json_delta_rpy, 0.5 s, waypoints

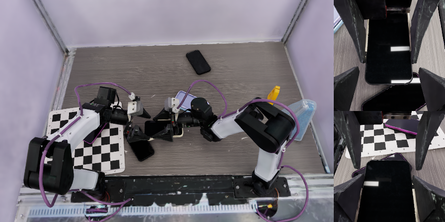R 215 81 109, -1 100 -9, 100 0 -5, 75. L 215 111 118, -2 -92 -38, -100 1 4, 89. Camera -202 12 948, 50 3 -86, -2 -100 -4

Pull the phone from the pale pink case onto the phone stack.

{"right": {"position": {"x": 0.0, "y": 2.3, "z": 10.2}, "rotation": {"roll": -2.1, "pitch": -1.9, "yaw": -0.4}, "grip": 0.72}, "left": {"position": {"x": 1.7, "y": 1.1, "z": 9.3}, "rotation": {"roll": 8.6, "pitch": -1.9, "yaw": 0.1}, "grip": 1.00}}
